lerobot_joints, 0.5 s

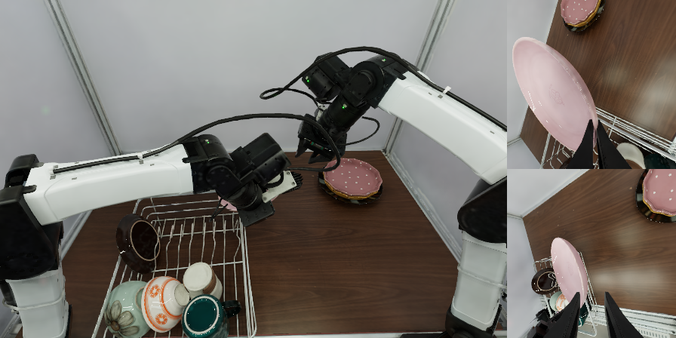R joints 41 108 125 -80 -1 57, 321 -112 294, 33 32 -89, -20 -90 -39, 30. L joints -67 109 104 -57 -21 11, 238 -5 216, 50 -27 -82, -85 -35 -40, 4. Camera -170 11 657, 77 0 -63, -1 -100 -1
{"right_j1.pos": 41.5, "right_j2.pos": 108.1, "right_j3.pos": 125.1, "right_j4.pos": -79.7, "right_j5.pos": -1.3, "right_j6.pos": 57.1, "right_grip.pos": 33, "left_j1.pos": -67.1, "left_j2.pos": 109.1, "left_j3.pos": 104.4, "left_j4.pos": -57.1, "left_j5.pos": -21.0, "left_j6.pos": 11.2, "left_grip.pos": 4}

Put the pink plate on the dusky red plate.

{"right_j1.pos": 44.8, "right_j2.pos": 110.6, "right_j3.pos": 129.3, "right_j4.pos": -83.6, "right_j5.pos": 1.2, "right_j6.pos": 55.0, "right_grip.pos": 34, "left_j1.pos": -70.3, "left_j2.pos": 113.4, "left_j3.pos": 106.6, "left_j4.pos": -58.4, "left_j5.pos": -35.8, "left_j6.pos": 14.7, "left_grip.pos": 0}
